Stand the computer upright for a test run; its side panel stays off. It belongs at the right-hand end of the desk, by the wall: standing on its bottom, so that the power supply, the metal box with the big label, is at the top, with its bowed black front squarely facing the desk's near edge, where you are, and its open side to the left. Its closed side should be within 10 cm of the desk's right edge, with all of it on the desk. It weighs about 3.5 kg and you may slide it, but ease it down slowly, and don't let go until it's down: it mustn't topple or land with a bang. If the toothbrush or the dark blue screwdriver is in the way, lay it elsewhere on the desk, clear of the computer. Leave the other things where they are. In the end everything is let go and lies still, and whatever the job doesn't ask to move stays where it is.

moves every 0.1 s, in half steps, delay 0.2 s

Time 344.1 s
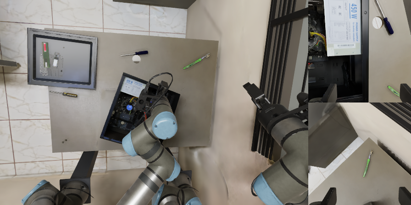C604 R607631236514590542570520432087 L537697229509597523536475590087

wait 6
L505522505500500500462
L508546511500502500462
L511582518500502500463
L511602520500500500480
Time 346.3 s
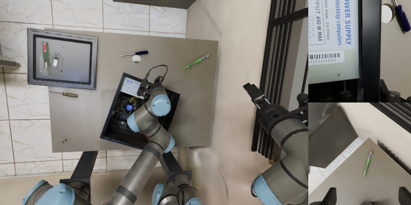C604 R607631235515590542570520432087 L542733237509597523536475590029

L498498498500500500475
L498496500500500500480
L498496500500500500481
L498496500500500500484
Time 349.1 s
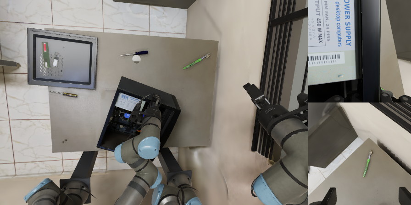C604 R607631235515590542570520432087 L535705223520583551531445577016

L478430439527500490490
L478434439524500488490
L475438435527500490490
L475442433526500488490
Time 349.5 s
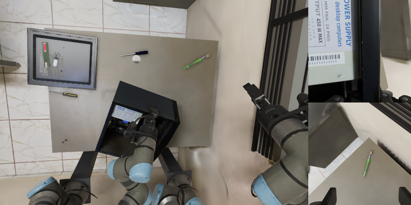C604 R607631235515590542570520432087 L531693212525573564528432567016

L472444432527500490490
L472448430524500488490
L470454428525500490490
L470456426526500488490
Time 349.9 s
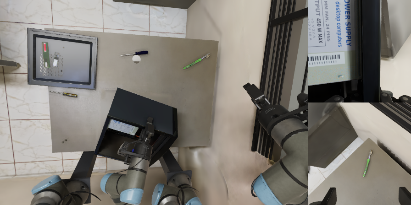C604 R607631235515590542570520432087 L526683200530560574523420555016

L470462428525500490490
L471466432523498490490
L474474439519498493490
L477478447519500493490
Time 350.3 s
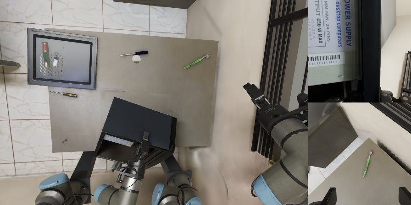C604 R607631235515590542570520432087 L521676186533546583517411542016

L483484458515500493490
L484486464511500494490
L488490478508498497490
L491494485
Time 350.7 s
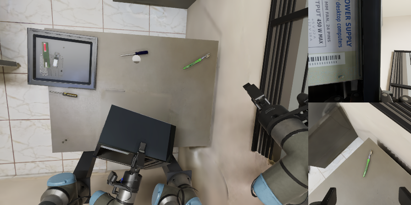C604 R607631235515590542570520432087 L518672177535535587514406532016

L497496494
L498496498
hold
hold
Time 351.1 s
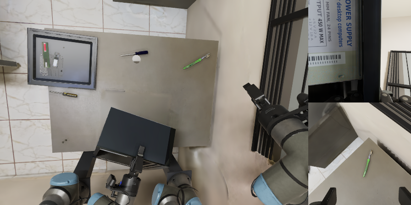C604 R607631235515590542570520432087 L516671174535533588513406530016

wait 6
L498496500
L498494500
L500490500
L500486502
L502484502
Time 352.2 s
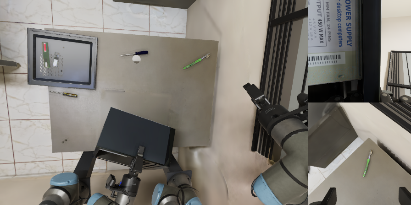C604 R607631235515590542570520432087 L516671174534533588513406530016

L502482500
L502482500
L500480500
L500480500
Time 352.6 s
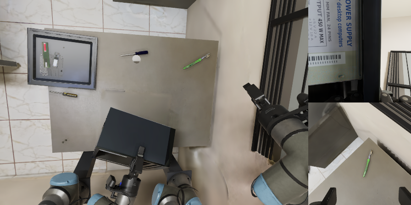C604 R607631235515590542570520432087 L516670174534533588514406530016

L500480500
L502482500
L502482502
L502486502
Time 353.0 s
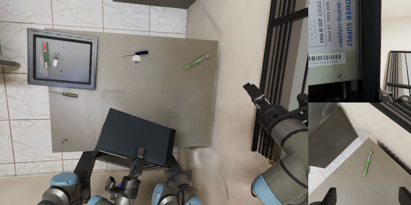C604 R607631235515590542570520432087 L516668174534533588514406530016

L502488502
L507492505501502496490
L512492510501506496490
L519492517501508496490
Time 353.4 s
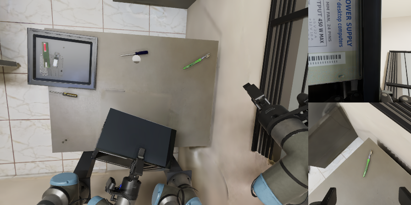C604 R607631235515590542570520432087 L516667174535533588514406530016

L524492520502510498490
L528492522502510498490
L523492518502510498490
L525494516502510498490
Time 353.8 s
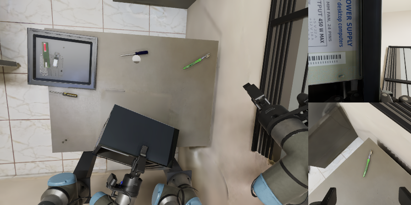C604 R607631235515590542570520432087 L519666177540532586514405529016

L525492516502510498490
L530492519501512496490
L530492519501512496490
L530492519503512495490
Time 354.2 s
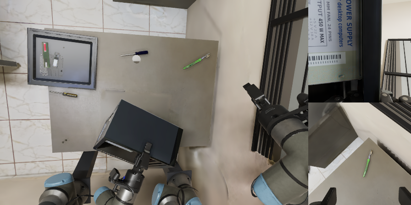C604 R607631235515590542570520432087 L524666180545531583516405527016

L527492518504510497490
L527490516503510495490
L529490516501512496490
L531490515501512496490
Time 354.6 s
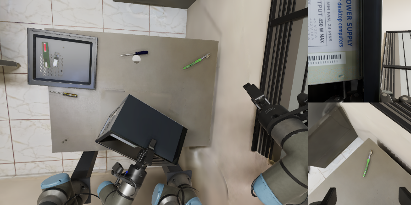C604 R607631235515590542570520432087 L529666184551530580517405524016

L531490517503512495490
L533490515503512495490
L533488517503512495490
L527490514501510496490
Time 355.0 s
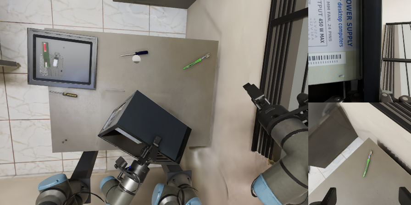C604 R607631235515590542570520432087 L534666186558529577518404522016

L526488512503510495490
L528488512503512495490
L535486513503514495490
L533488513503514493490
